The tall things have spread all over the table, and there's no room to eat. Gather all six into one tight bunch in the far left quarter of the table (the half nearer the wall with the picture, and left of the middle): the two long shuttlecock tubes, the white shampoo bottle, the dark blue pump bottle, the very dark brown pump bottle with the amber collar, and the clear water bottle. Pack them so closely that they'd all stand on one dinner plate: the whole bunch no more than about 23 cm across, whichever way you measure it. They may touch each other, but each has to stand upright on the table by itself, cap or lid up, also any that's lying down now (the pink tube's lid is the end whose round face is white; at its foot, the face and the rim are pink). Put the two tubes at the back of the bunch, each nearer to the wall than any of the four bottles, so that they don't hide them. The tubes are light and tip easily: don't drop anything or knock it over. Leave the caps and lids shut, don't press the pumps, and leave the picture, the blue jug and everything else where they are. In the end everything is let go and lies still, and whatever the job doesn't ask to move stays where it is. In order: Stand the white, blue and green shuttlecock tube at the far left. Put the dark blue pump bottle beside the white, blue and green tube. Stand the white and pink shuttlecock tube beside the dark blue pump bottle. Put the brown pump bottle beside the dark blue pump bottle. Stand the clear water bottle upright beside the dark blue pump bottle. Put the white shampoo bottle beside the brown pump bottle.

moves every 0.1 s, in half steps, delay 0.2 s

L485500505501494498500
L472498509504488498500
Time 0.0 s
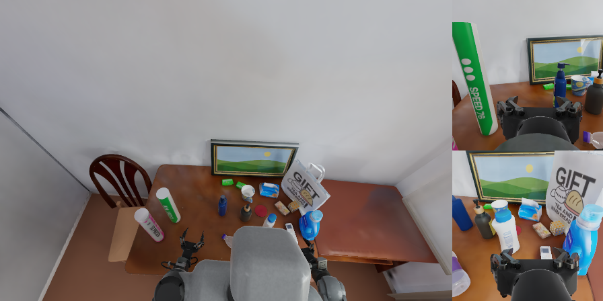C551 R601794328486560579599501516090e601723180 L463790342520525595598502479089e430739190

L445498518507478497500e488508509
L425500525508470495500e483516513
L420500529509466493500
L411500533510460494500
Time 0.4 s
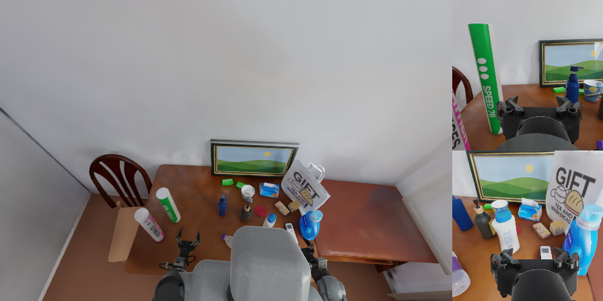C551 R601794328486560579599501516090e601723180 L454789345508522597600501491089e431741191

L411500536511458497500e512556530
L419500538509458501500e498564543
L451504539507468504500
L471504536506476506500
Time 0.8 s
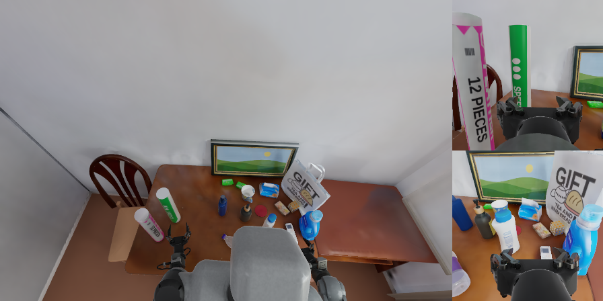C551 R601794328486560579599501516090e601723180 L435789352479515597598498521089e434750195

L474506531501486503500e470538543
L473504530e437518539
L486498520
L495500504
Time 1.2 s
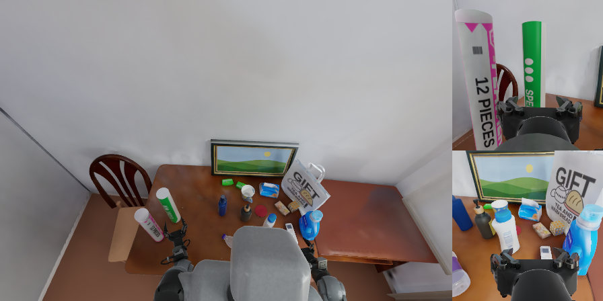C551 R601794328486560579599501516090e601723180 L427789358465512593593500536089e434760203

hold
hold
L492504516
L485506533
L477504558
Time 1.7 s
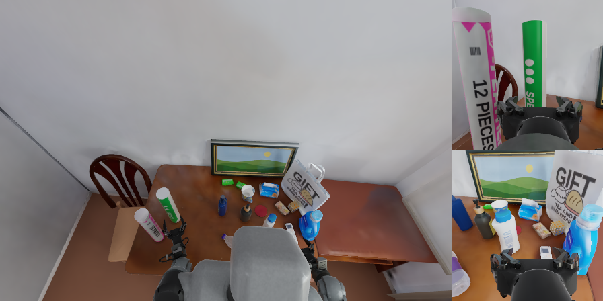C551 R601794328486560579599501516090e601723180 L426790360465512593594500535089e430762206

L471506571e467542567
L473504568e468536565
L477506558
L485506540502500501483
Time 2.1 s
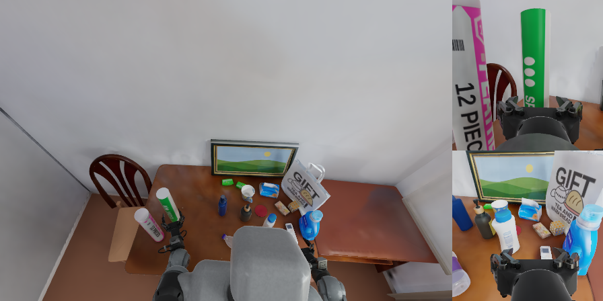C551 R601794328486560579599501516090e601723180 L421791372465512593594500535089e426768215

L489502526502500501483
L496502511500500500468
L499500506500500500477
L501500503500500500486
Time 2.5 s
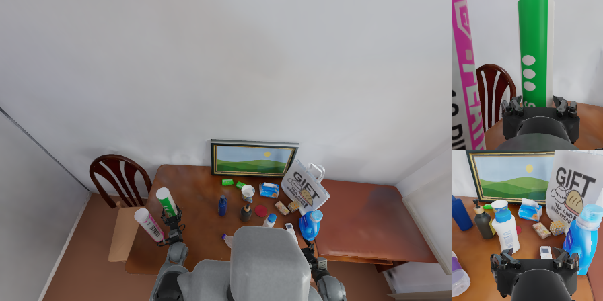C551 R601794328486560579599501516090e601723180 L418792379465511593593500536071e424772222

L501500503500500500486
L501492503500500500486
L502482501
L500464500
L499450502
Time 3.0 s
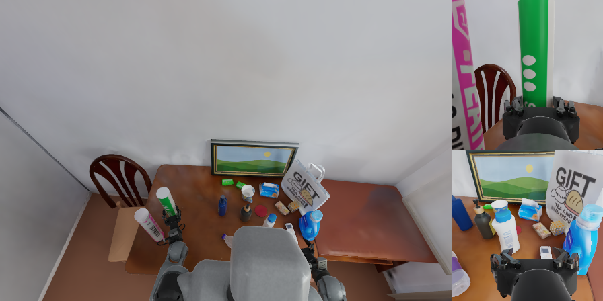C551 R601794328486560579599501516090e601723180 L418792379465512593593500536067e424772223

L499454502
L500466500
L498482499
L499490502
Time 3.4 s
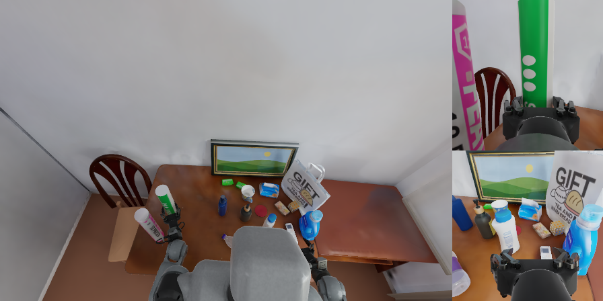C551 R601794328486560579599501516090e601723180 L418785379465512593593500536067e424772222

L499494502
L500494500
L499494502
L499494502
L500496500
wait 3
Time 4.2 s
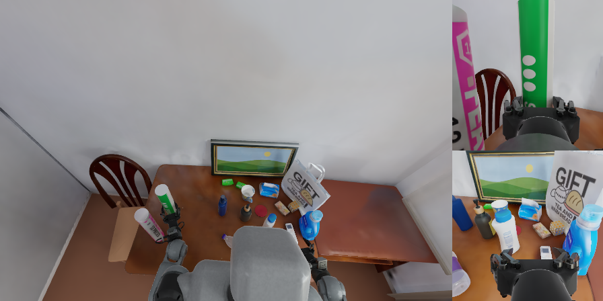C551 R601794328486560579599501516090e602723180 L418783379465512593593500536067e423772223

hold
R492494509497494501500 L511500513500504500490
R485490517493486503500 L524500526
R467474532496478502500 L551502551500510500490
R455464541499474502500 L570504570500514500490
R426448549502470504500e588488559 L583504584500518500490
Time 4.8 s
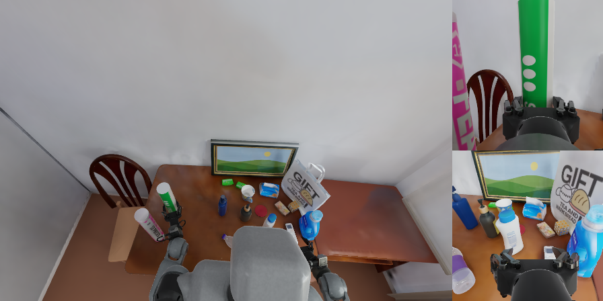C551 R599794330480562576598504522090e607723183 L422783383467511594594500533067e423774227

R410436553505466503500e595482571 L590504591500518500490
R398436551505464503500 L594502593500520500490
R397434552507466504500 L596504592498520499490
R393434555510468503500 L597506588498520499490
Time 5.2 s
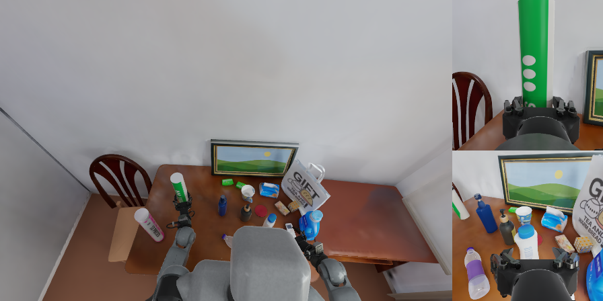C551 R584784339464560571591507541090e622722195 L438783400478511597598500522067e425781243

R392438557511468504500e591474622 L600504586500520500490
R386448555511466504500e591454640 L598506586500520500490
R388462552508466502500 L597508588500520500490
R384480554510468503500 L581514595498516499490
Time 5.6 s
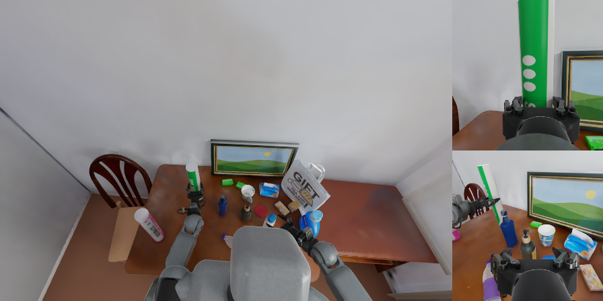C551 R563771350446554565580508559090e638721215 L458783418493511599600500507067e429786262

R384492559513468505500 L569520599498514499490
R385532552511472504500 L542528581500510500490
R392560552512476503500 L521538562
R399598537508478502500 L507542535
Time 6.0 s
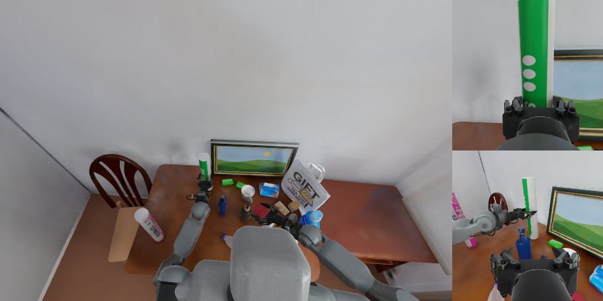C551 R541765362431543558567506574090e649708250 L474784437504510599600499496067e434786280

R407616535507482504500 L507534516e494494518
R413618529505486503500 L504522505e485494510
R417606530505488503500 L502510501
R430568523502492501500
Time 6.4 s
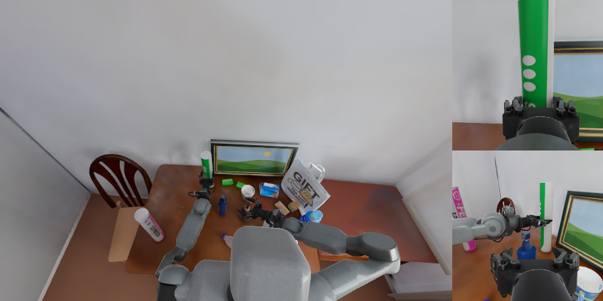C551 R523780374424534555558501581090e644698291 L475791443505511599600499495067e436785287

R445538518
R466508510
R487504502
hold
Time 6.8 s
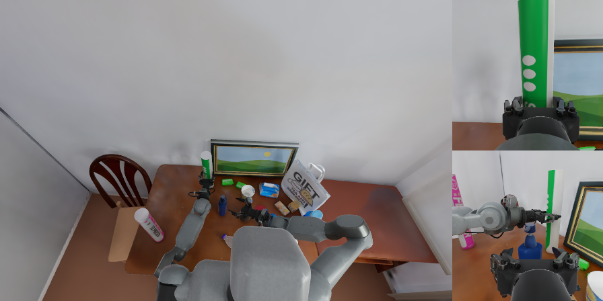C551 R512791379421532552555500584090e634704309 L475791443505511599600500495067e435785287

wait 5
R486504508 L500502500
R474510517 L500504500
R452516525502498501470 L500504500499500502523
R442520531502498501470 L500504500499500502523
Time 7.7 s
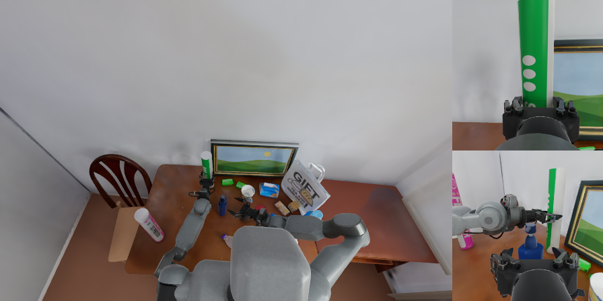C551 R510792380421533552555500583090e631706312 L475791443505511599600500495067e435785287

R441520528499498502478 L500504500500500500518
R448516525499498502493 L500504500498500499505e485494505
R465512516500500500478 L499502478e478496489
R479508508500500500479 L498496461
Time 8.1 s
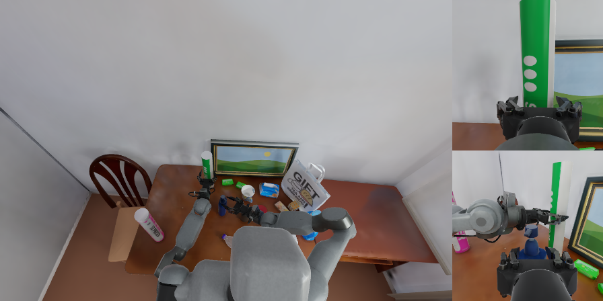C551 R500796386421532552555500583061e624710320 L475792443505511599600499495089e434785287

R489504503500500500466e497512501 L494494424500504500500
R495502501500500500476 L484490397500506500500
R498500499500500500485 L467486380498510499500
R501500498500498500485 L458482375497514498500
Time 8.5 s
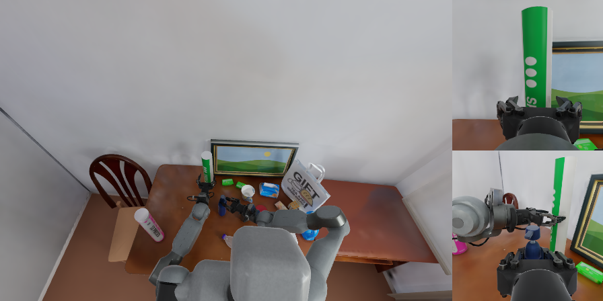C551 R496797388421532552555500583035e621712323 L474791433507511599600500493089e427784279

R501490498500498500485 L444480376497514498500
R501482498 L443482377497514498500e419438377
R500464500 L440488378498512499500e427424377
R499446502 L437490379498512499500
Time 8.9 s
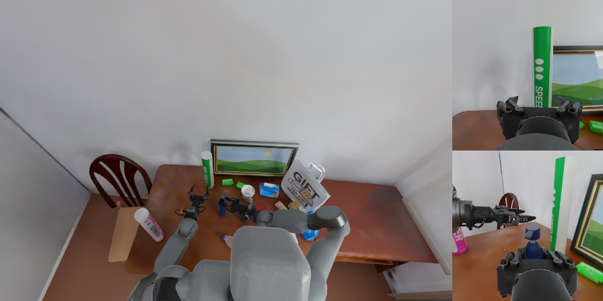C551 R496797388421533552555500584035e621712322 L464788408516513598599499484089e410776256

R497444505 L437498379497512498500
R496452507 L436498378497510498500
R496468507 L434504377497508501500
R496476507 L433504378497508501500e497390391
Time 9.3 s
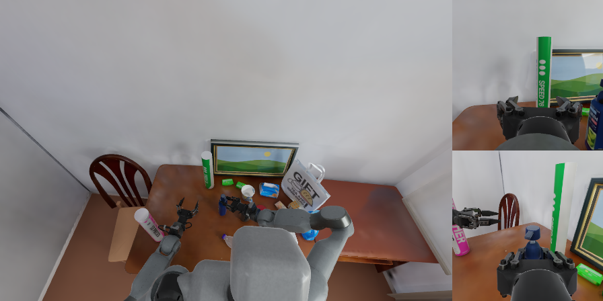C551 R496792387421534551555501584035e623709321 L451786384525513596597498475089e397757232

R497480505 L430508379498508499500e517396398
R497480505 L424508382499504497500
R496480507 L415514384498504499500
R497486505 L412514387497504501500
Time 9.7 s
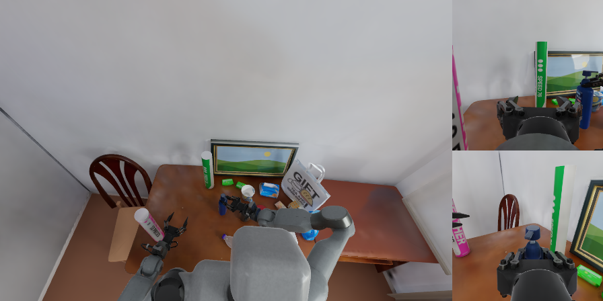C551 R496791388421534551555500584035e623708320 L439785359532512594595498468089e396734212

R499492502 L398516402499504502500
R499496502 L392514415500504500500e529468466
L380516447499502502500e519504483
L372514473501502503500
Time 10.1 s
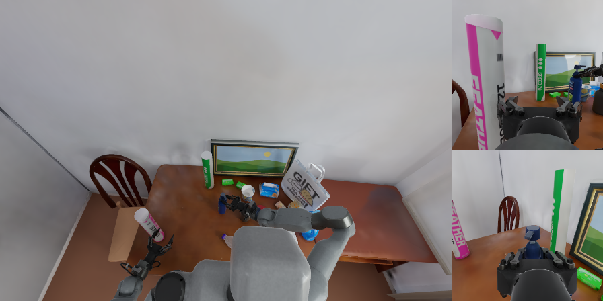C551 R496789388421533552555500584035e623707320 L422786337538511592593498462089e400719201

L383508500
L394510509501502503500e487546525
L427506498e509552508
L440502487
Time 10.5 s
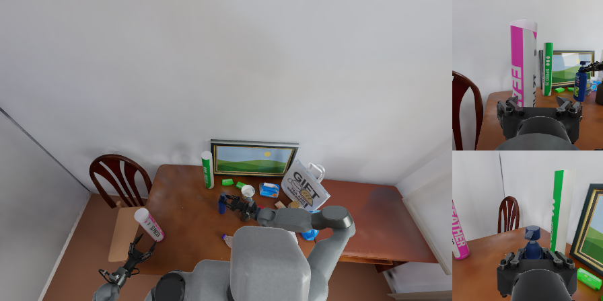C551 R496789388421533552555500584035e623707320 L400789332541512590591499459089e399721202

L470504487
L487500499e505510499
L498496503e505510499
L497496501
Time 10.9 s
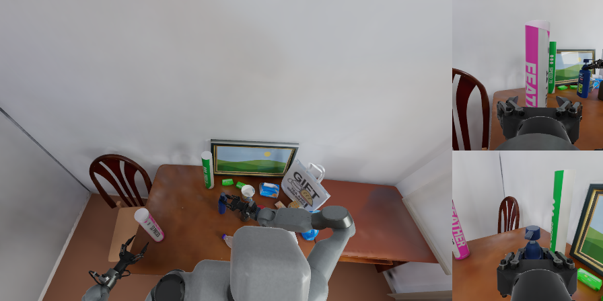C551 R496789388421533552555500584035e623707320 L391790330541512590591500459089e400727203

hold
hold
hold
hold
hold
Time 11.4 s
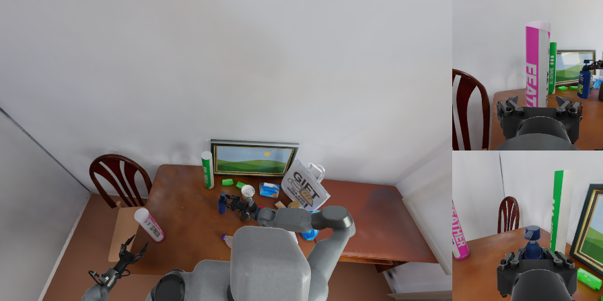C551 R496789388421533552555500584035e623707321 L391789330541512591591500459089e401727203

R484498507
R469496517500502500490
R438498538
R415504552
R403508573
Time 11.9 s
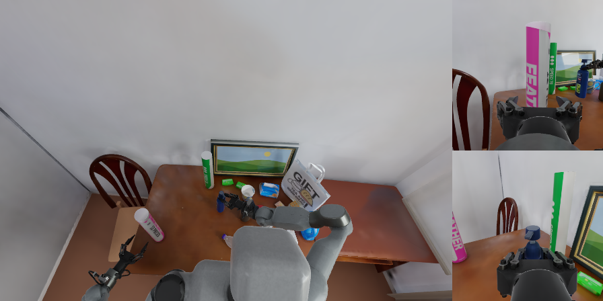C551 R492787392421532553556500583035e620708323 L391789330541511591591499459089e401727203

R399514587
R408522592
R413526590
R433532569e423552524
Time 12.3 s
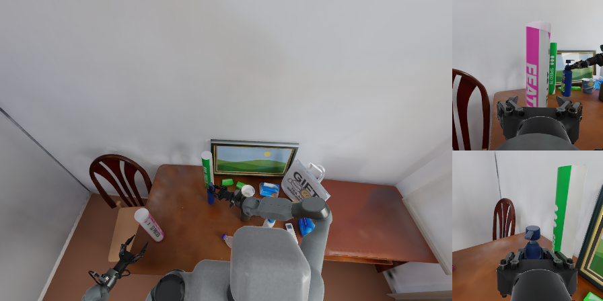C551 R475789408421532553556500583035e604713334 L391789330541511591591499459089e401727203

R451536550e440552511
R473538526
R487536511
R495522501
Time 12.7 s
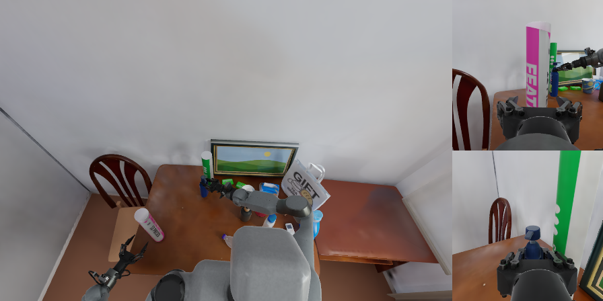C551 R463793421421532552555500583035e590721338 L391789330541511591591499459089e401727203

R497512498
R498506499
R499506497
R499506497
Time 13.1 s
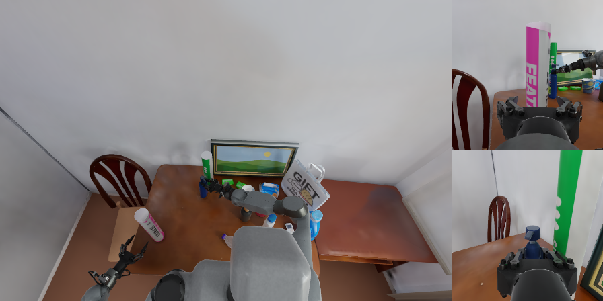C551 R462796422421532552555500583035e587723339 L391789330541511591591499459089e401727203

R499506497
R499504497
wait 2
R500502500500498500523 L509504517
R500502500500498500523 L517506534
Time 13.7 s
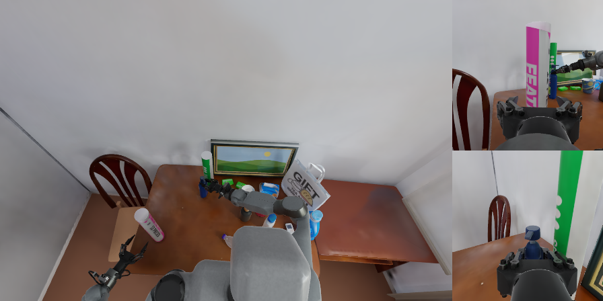C551 R462797422421532552555500583035e587723339 L391789330541511591591499459089e401728203

R503504499500500500518 L533504557
R504508498499500497506 L539506572e497546524
R517504487 L537504566e499550525
R531496479e540500487 L527500560
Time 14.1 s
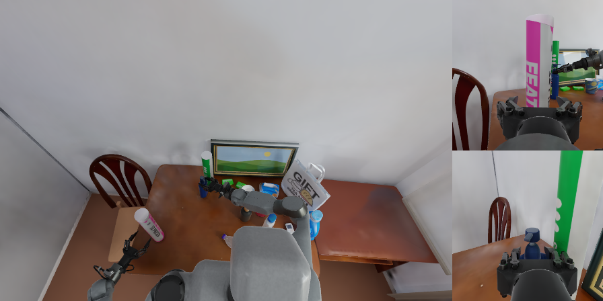C551 R462796423421531552555500584056e588723338 L394791338540512591592499460089e400730205

R563484465498506499500e573488476 L520502540502502501483
R585474455497512501500 L515498525502502501483
R596476436495516497523 L506500513501500503469
R602478430496522495523 L505498508499502502478
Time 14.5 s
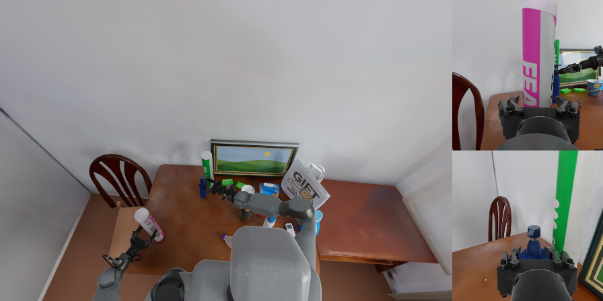C551 R468794417422532554557500582056e596722336 L399792348541511591591499459080e399737209

R598482421494524494525 L504498505500502500486
R598488418491526495514 L502498504500502500488
R597488420491526495508 L501490503502500501488
R595490419491526495500 L501480503502500501488
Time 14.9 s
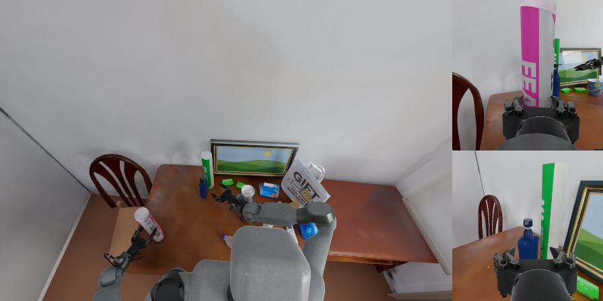C551 R487789403433536565570500572084e613716328 L400792349541512591591500459066e398737210

R595492419490526494500e565496441 L501464503
R595494419490524494500e563498437 L501452503
R597498420490524494500 L501458503
R599506419490524494500 L501468503
